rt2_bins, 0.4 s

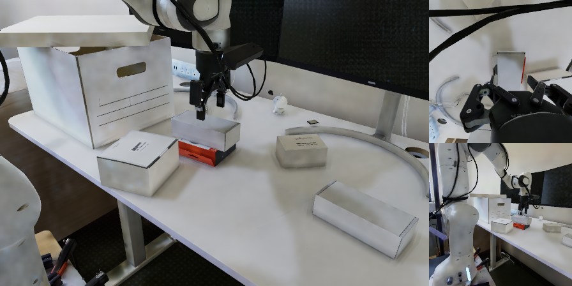R 528 77 122, 1 3 -100, -97 -26 -1, 88. Camera -13 -528 472, 59 65 -48, 74 -67 0

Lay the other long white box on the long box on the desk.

0 127 137 119 128 128 130 0
